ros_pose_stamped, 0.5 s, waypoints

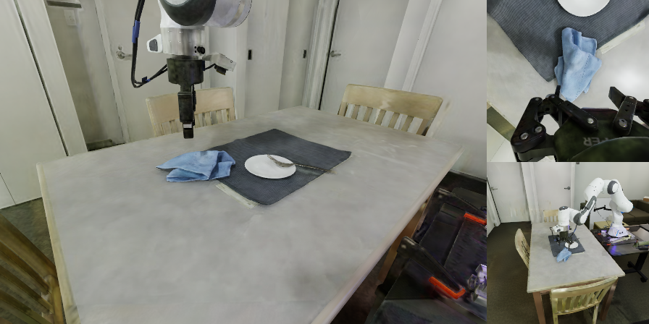R 650 264 117, 0 0 -100, -85 53 0, 88. Camera 160 525 314, 66 -59 -45, -65 -76 3
pose: {position: {x: 0.6498, y: 0.2636, z: 0.1170}, orientation: {x: 0.483, y: -0.876, z: 0.001, w: 0.002}}
gripper: {position: 0.0880}

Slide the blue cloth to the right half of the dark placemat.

pose: {position: {x: 0.6480, y: 0.2246, z: 0.0786}, orientation: {x: 0.458, y: -0.889, z: 0.000, w: 0.003}}
